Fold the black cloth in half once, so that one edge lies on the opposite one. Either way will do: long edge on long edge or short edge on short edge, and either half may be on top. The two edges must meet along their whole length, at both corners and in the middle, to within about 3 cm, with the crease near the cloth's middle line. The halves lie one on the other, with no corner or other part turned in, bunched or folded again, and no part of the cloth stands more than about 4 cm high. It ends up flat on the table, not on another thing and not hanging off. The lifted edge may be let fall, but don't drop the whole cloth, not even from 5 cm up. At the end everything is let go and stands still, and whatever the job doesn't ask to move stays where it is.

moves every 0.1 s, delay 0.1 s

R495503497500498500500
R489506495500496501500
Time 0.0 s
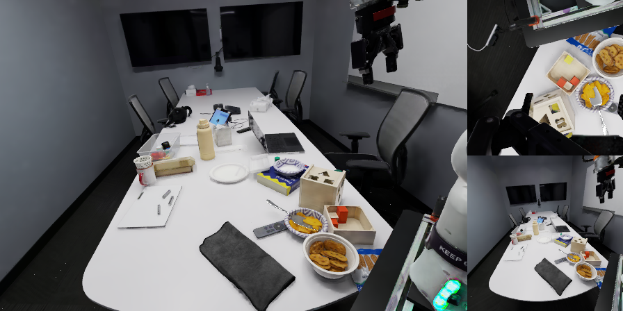C525 R591526396526596494415520452088e631469296

R474516487500490502495
R460524480501484503495
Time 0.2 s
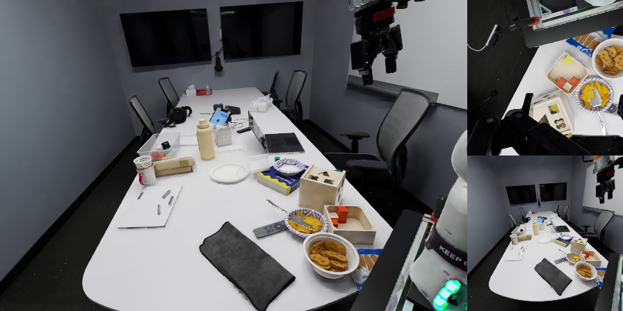C525 R589527395526596494416519450087e632469296

R446536471501477504490
R438543465501473504494
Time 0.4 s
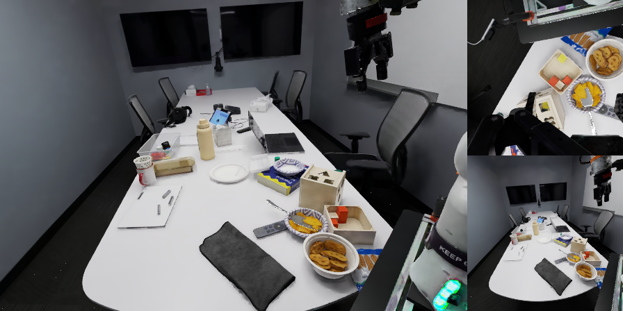C525 R581532393525597496421518442081e633470297

R436549462501470505490
R436552462501468506494
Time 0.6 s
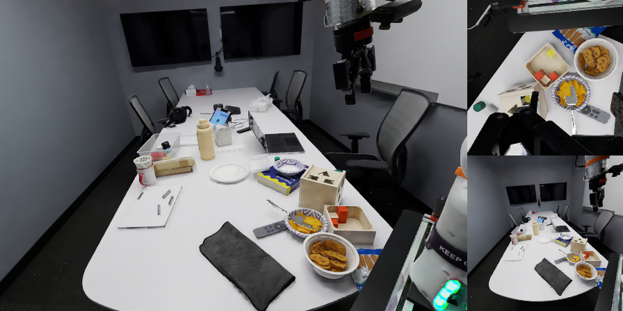C525 R571539387524597500430517431075e635470298

R439555463500467506489
R440557464499466506494
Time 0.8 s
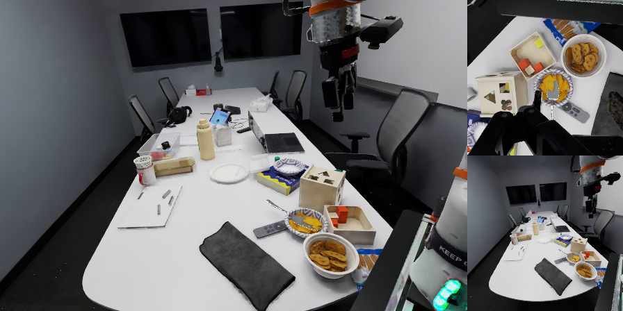C525 R561546382521598504441515420069e637470300

R442561466498465506489
R442564468497465505494
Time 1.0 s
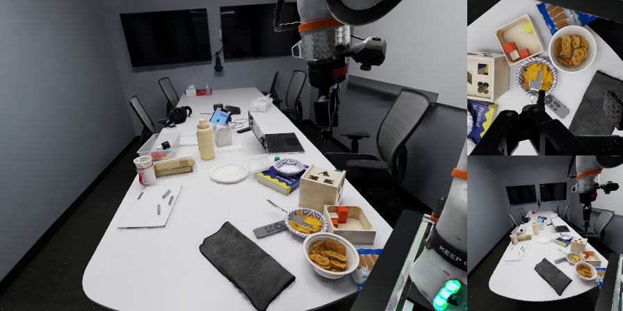C525 R552555377517598507456514411063e638469303

R445568470496464505488
R446571471495464504494
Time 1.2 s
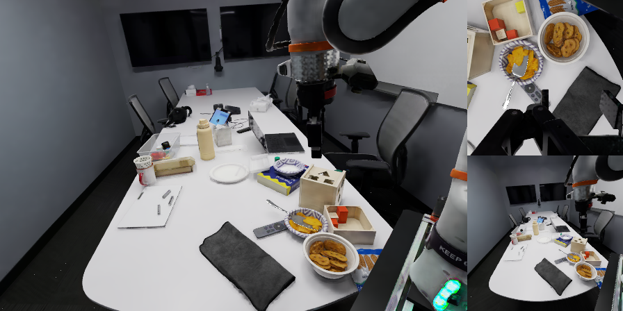C525 R544564373512599509472512405058e637467308

R451571473495464503487
R455571475495465502494
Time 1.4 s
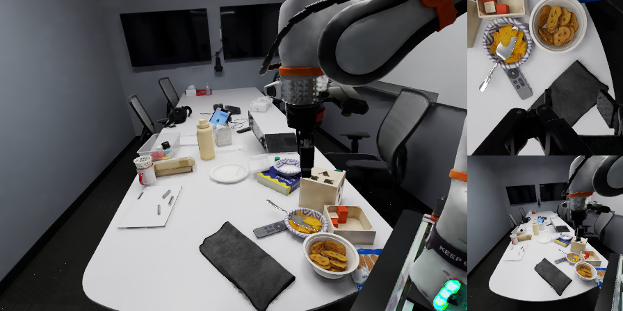C525 R537574369508599510489510401051e631463314

R461568478495467502493
R465566481495469501500
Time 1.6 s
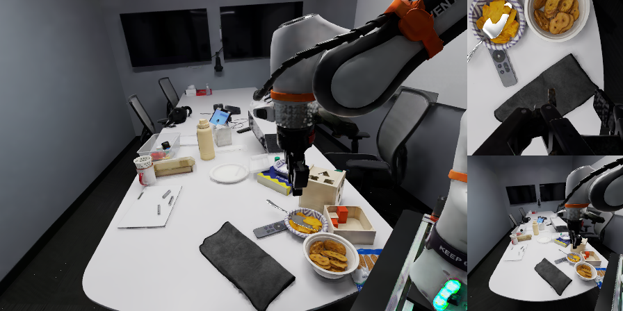C525 R531584365505599509506509401045e624460320

R469564484495471501500
R472562486495472501500
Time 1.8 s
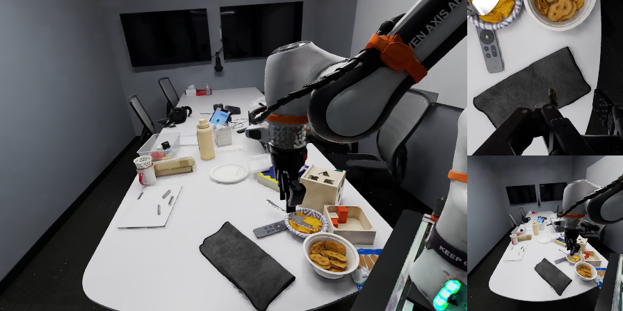C525 R527593363503600507521507402043e615459325

R476562489495473500500
R478561491496474500500
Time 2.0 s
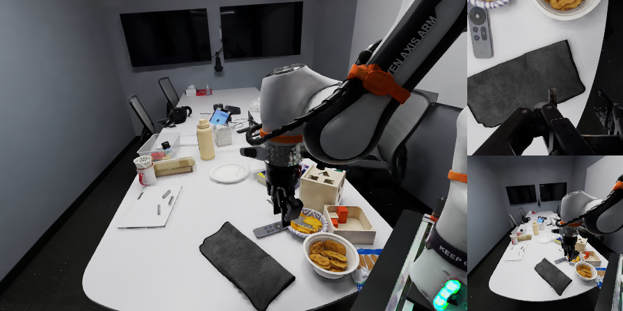C525 R524602360501600505534505406043e605458330

R480561494496477500500
R479561496497479500500
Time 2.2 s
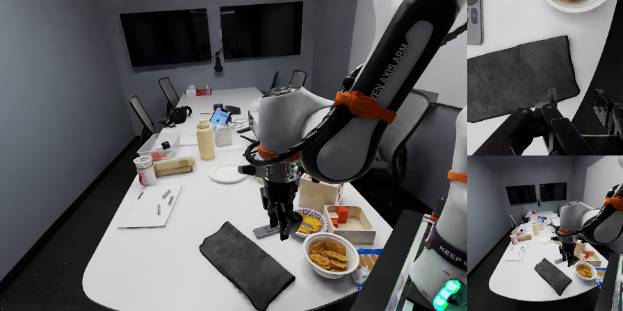C525 R522610359500600504545503411043e595459335

R481562498497482500500
R482563499497483500500
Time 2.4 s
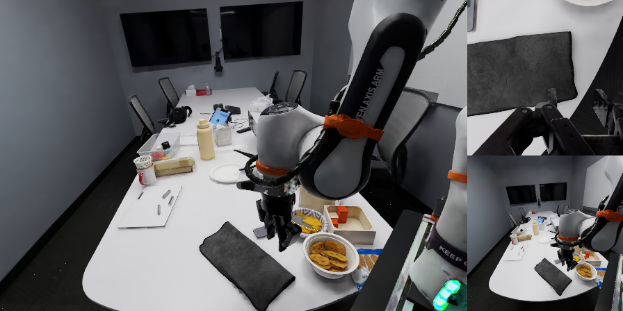C525 R521619358500600503553502415043e586462339

R484563500498487500500
R486563502498489500500
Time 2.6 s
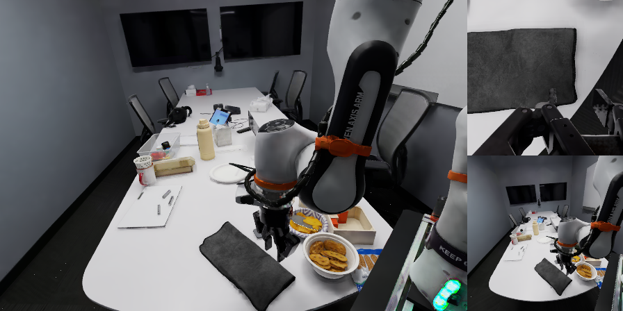C525 R519627357500600501558501419043e576466344

R488553502499493500500
R489544503500495500500
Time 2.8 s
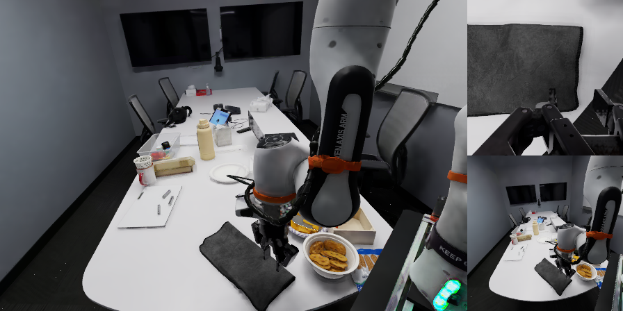C525 R519635357500600500561500421043e568471348

R490528504501497500500
R491515504
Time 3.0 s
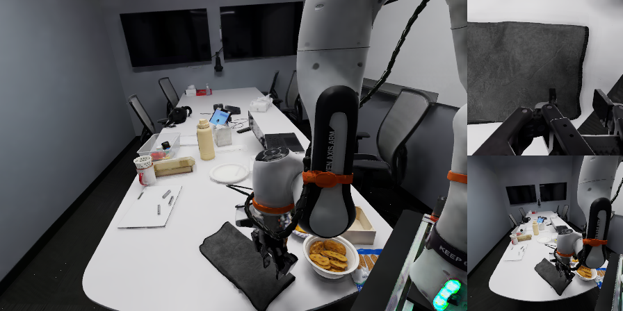C525 R519641357501600499562499422043e562475349

R491505504
R492500504
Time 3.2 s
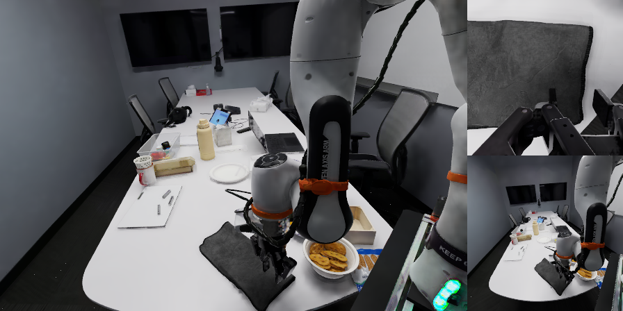C525 R518642356501600499562499422043e560476349

R493499504
R494499504
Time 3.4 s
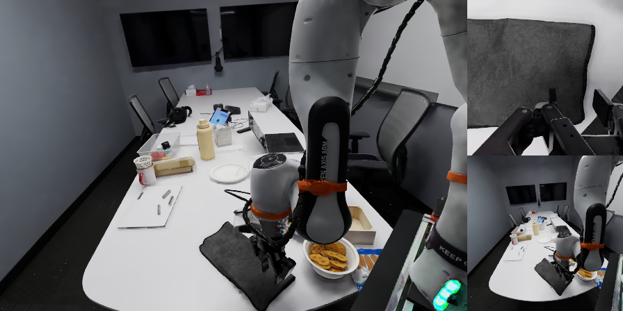C525 R518642357501600500563499422043e560477349

R495499503
R497500501
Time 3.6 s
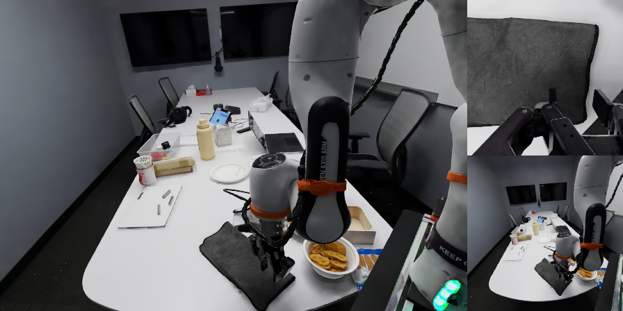C525 R517642357500600500563500423043e560477349

hold
hold
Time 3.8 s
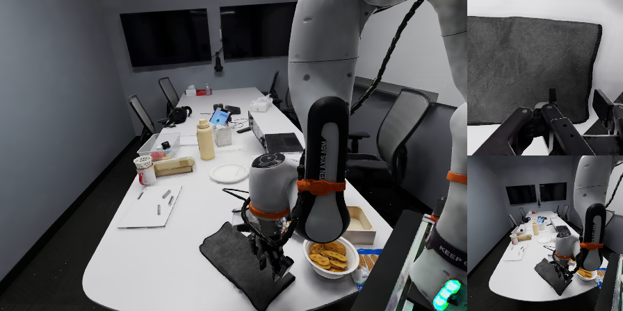C525 R516642358500600501564500423043e560477349

hold
hold
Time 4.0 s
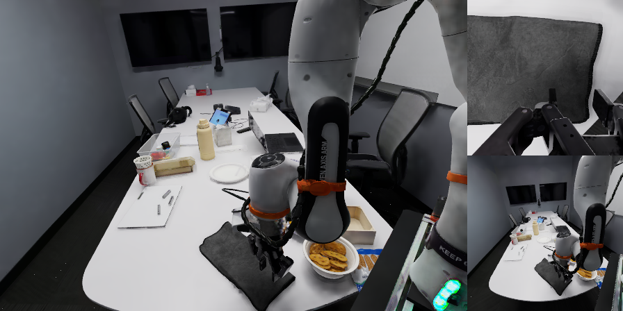C525 R516642358500600501564500423043e560477349

hold
R502502498
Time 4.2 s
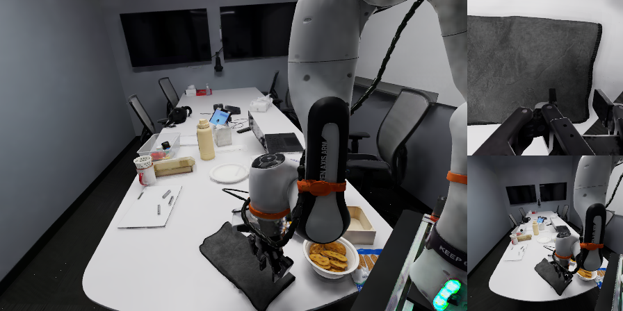C525 R516642357500600501563500423043e560477349

R504503495
R509509489
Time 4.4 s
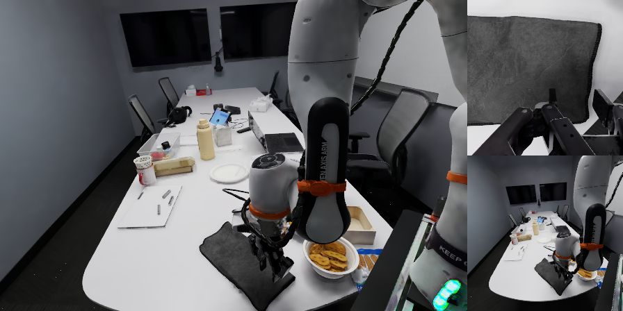C525 R516642357500600501563500423043e559477349

R514514482
R516520481
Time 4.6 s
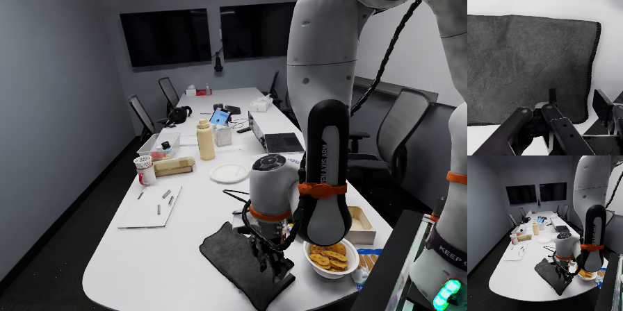C525 R517644356500600501563501423043e558478348

R516524483
R512524490
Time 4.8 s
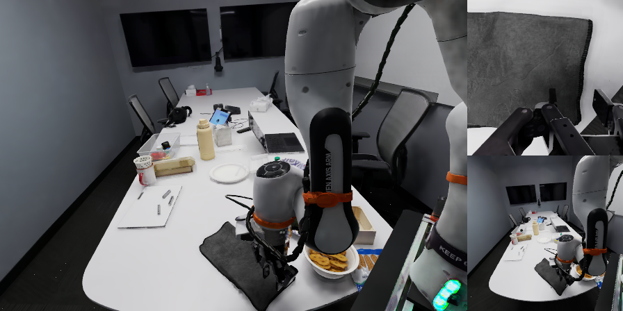C525 R519647352500600501564501423043e555480346

R508523496
R505519499
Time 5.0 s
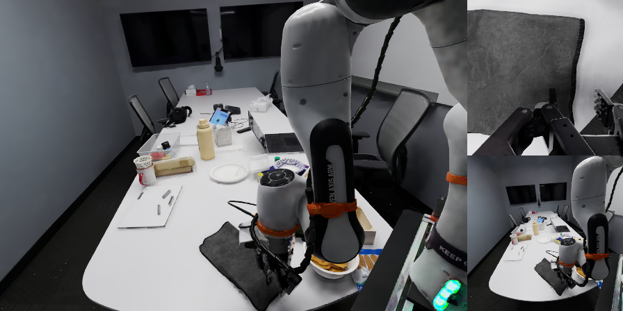C525 R521650351500600500564500423043e552483346

R501515501
R499511501
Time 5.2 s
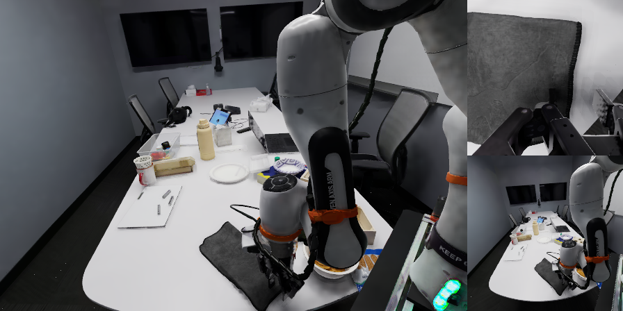C525 R522653351500600500564500423043e549485346

R498507501
R498504501500500500460
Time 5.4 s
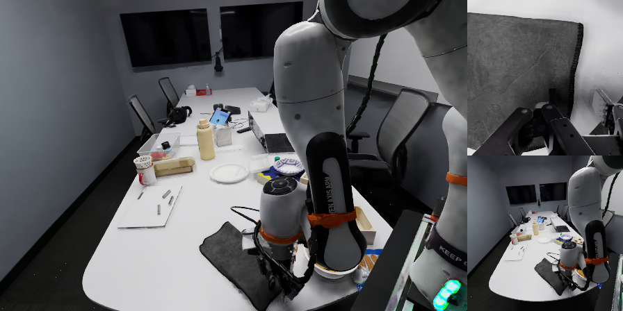C525 R522654351500600500564500423043e548487346

R498502501500500500460
R499501501500500500460
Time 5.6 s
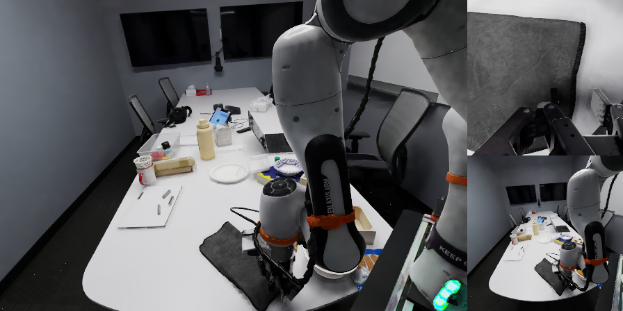C525 R521654352499600501564501423030e548487346

R502501499500500499470
R504502498500500499480
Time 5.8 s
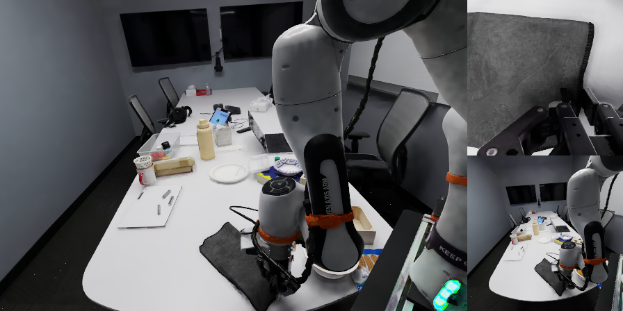C525 R520654352499600501564501423009e548487346

R505502498500500499491
R504502499500500499491
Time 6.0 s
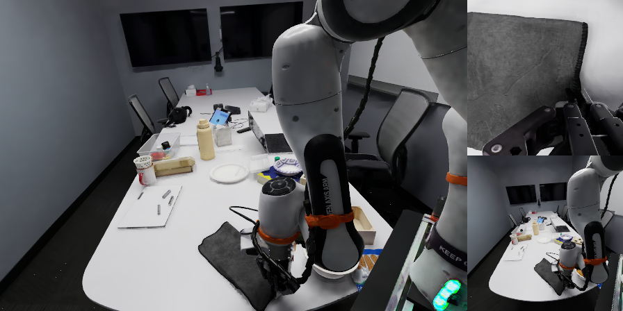C525 R520654352499600501564501423009e548487346

R504502499500500499492
R504502499
R504502499
R504501499
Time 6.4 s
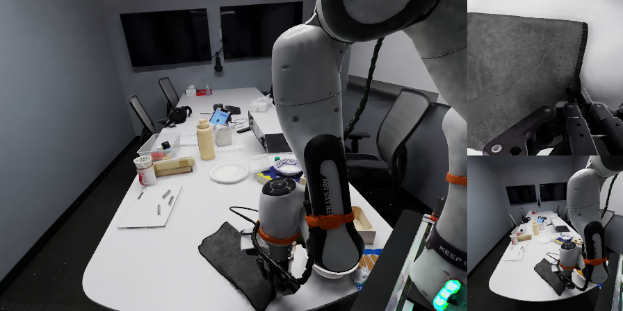C525 R520654352499600501564501423009e548487346

R504501499
R503501499
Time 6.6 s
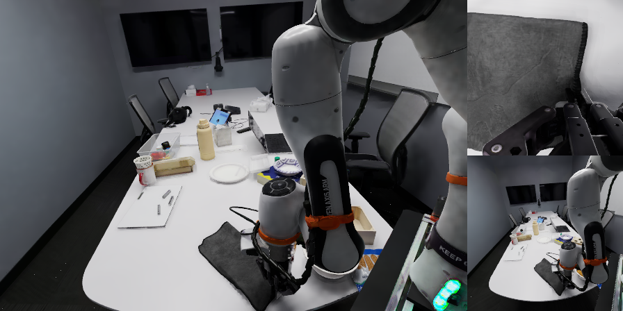C525 R520654352499600501563501423009e548487346

R503501499
R503501499
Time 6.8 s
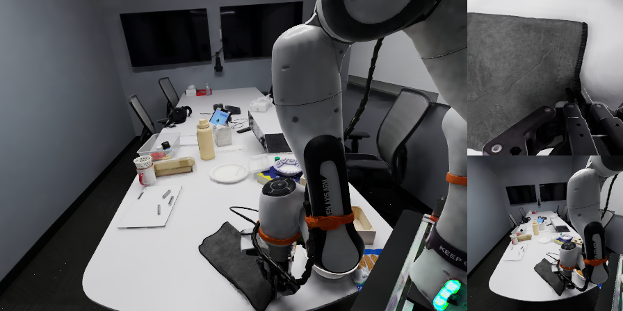C525 R520654351499600501563501423009e548487346

R503501499
R503501500
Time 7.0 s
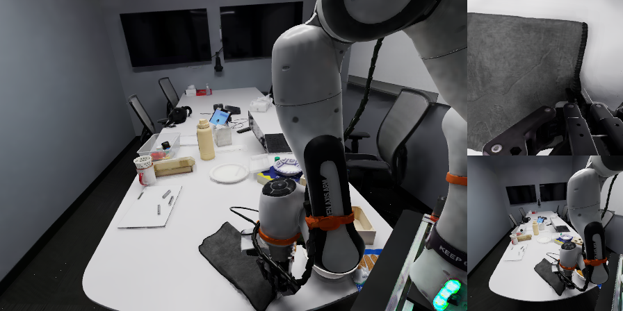C525 R521654351500600501563501423009e548487346

R502501500
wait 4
R501496501
R500491501
R497478505
R494464508
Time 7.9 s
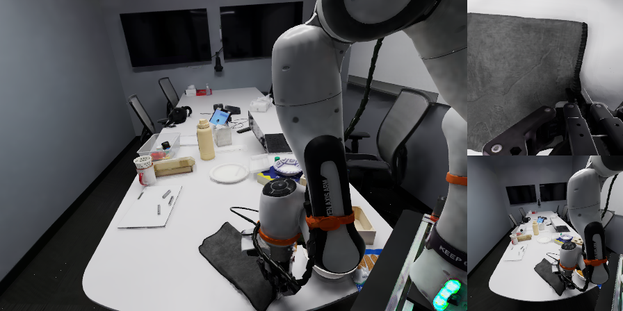C525 R521654351500600501564501423009e548487346

R488447515
R480431522
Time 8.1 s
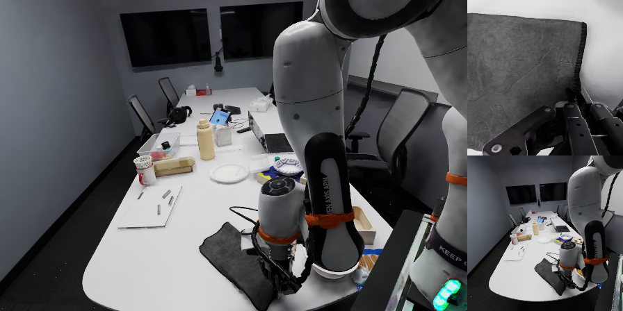C525 R521652352502600501563499423009e551484346

R473422531
R470418538
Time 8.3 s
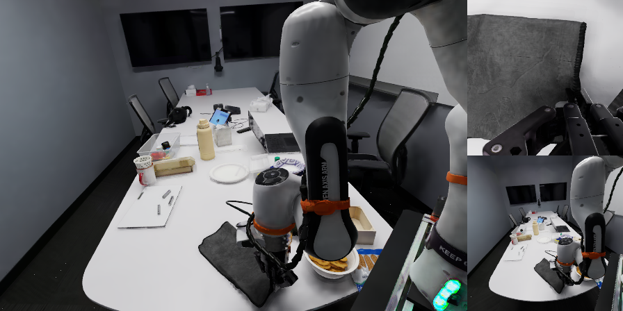C525 R518645354502600499563498423009e558478348

R467421544
R464426547
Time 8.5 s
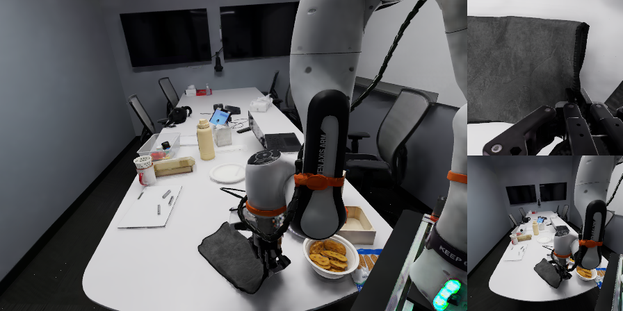C525 R514635359502600499563498423009e566473350

R460434549
R457441551
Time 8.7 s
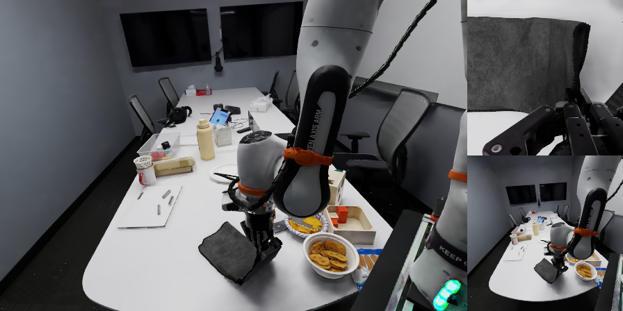C525 R509627366501600499563499423009e572469350

R453453554
R450463558
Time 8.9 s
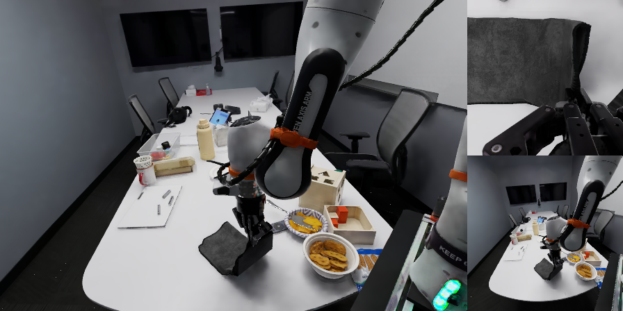C525 R504621372501600500564499423009e574468350

R448481560
R447496561
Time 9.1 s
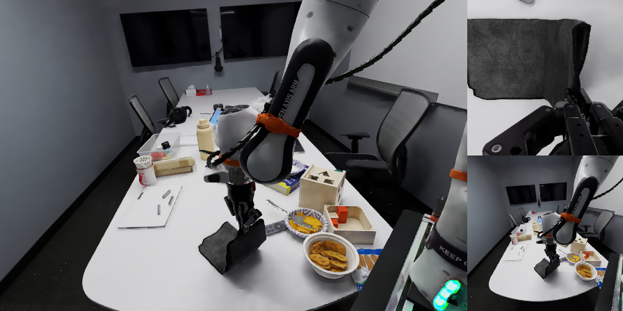C525 R498617379501600500564500423009e573469352

R448516560
R449529560
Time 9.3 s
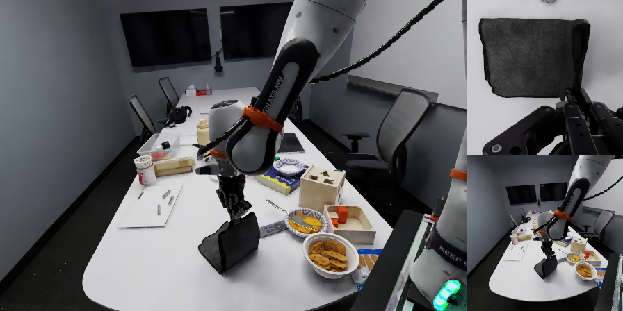C525 R492618386500600500563500423009e570472356

R452539559
R454544558
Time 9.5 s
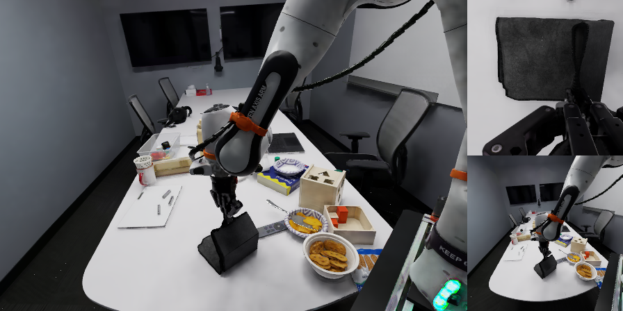C525 R486624392500600499563499423009e564478361

R458550554
R461553550
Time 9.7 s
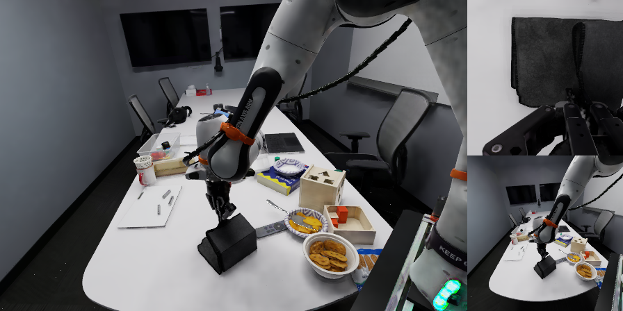C525 R482632397501600498563498423009e559485366

R467550543
R472546537
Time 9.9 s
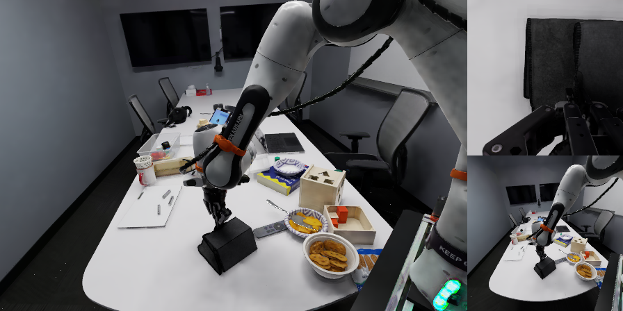C525 R479640401502600498563497423009e554493370

R477533531503499502492
R479519528503499503492
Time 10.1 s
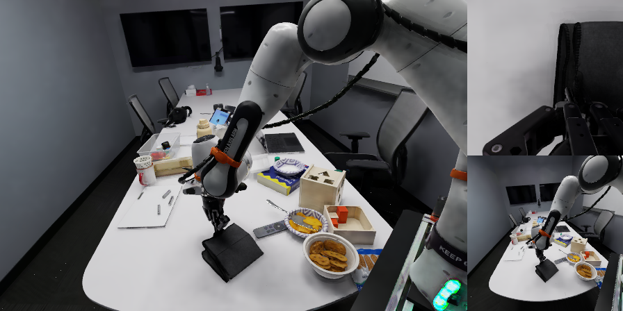C525 R478649403503600497563496423009e550500372

R481503525504499503492
R483493524504499503492
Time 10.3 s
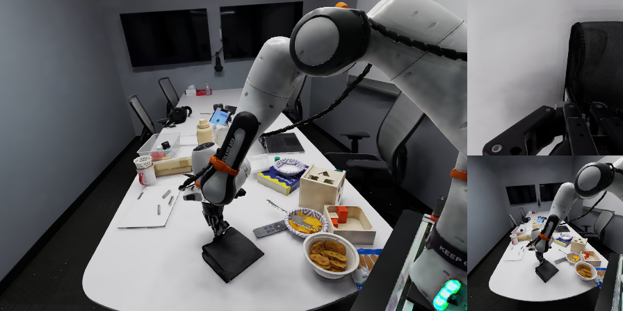C525 R477653403503600496563495423009e549503373

R485487523504499503492
R487487521504499503492
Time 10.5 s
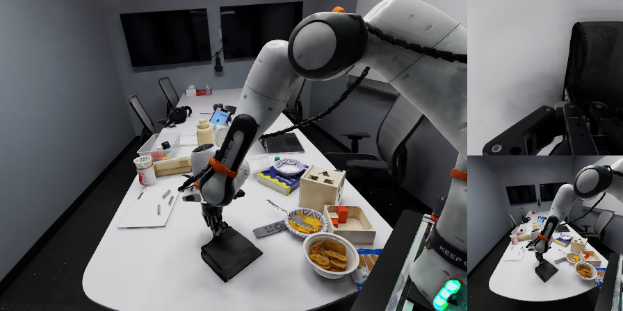C525 R476653404502600497563496423009e549504374

R489488520504500502492
R489488520504500502492
